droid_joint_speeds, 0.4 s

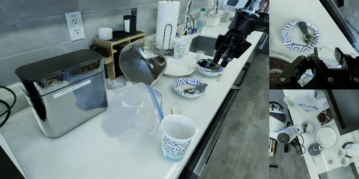R joints 20 -20 -26 -148 17 128 -86, 418 29 173, 3 37 -93, -94 33 10, 44. Camera 77 558 410, 74 -38 -55, -45 -89 0

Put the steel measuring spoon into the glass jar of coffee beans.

[0.13, 0.61, -0.19, 0.27, 0.68, -0.10, -1.19, 0.57]
